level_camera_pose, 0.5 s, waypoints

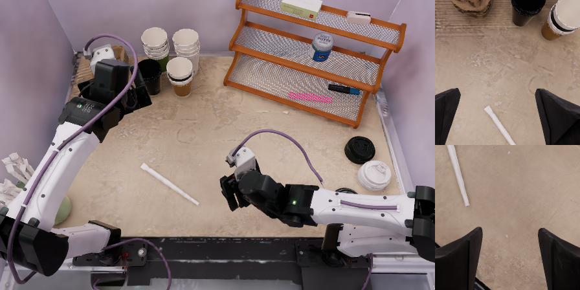R 42 850 343, -51 57 64, 80 5 60, 61. L -245 694 517, -19 59 79, 94 -11 31, 86. Camera 971, 0 88 48, 100 0 0
R511713336449557564580505560061 L439673379481559579594489531086

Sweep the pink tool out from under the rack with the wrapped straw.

R487727334431552551559499581060 L438669382481554582594487530086
